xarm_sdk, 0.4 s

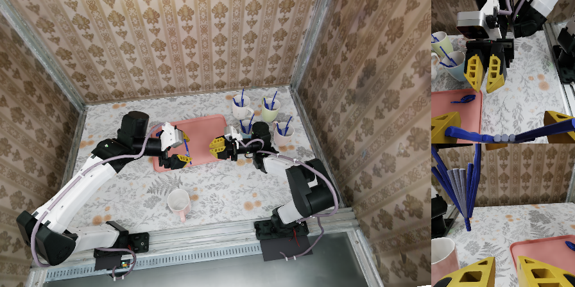R 261 -68 216, 5 100 -4, 100 -5 -1, 15. L 213 16 302, 9 -89 -45, -100 -7 -7, 64. Camera -192 -49 961, 54 -4 -84, -10 -100 -2
right.set_servo_cartesian([260.8, -67.5, 215.9, -166.1, -87.7, 73.3])
right.set_gripper_position(139)
left.set_servo_cartesian([213.5, 16.1, 301.8, -170.8, -62.9, -94.3])
left.set_gripper_position(585)

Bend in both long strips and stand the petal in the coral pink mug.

right.set_servo_cartesian([258.1, -82.0, 216.1, -164.0, -87.5, 69.5])
right.set_gripper_position(144)
left.set_servo_cartesian([164.7, 46.0, 265.5, -176.0, -57.4, -84.7])
left.set_gripper_position(540)
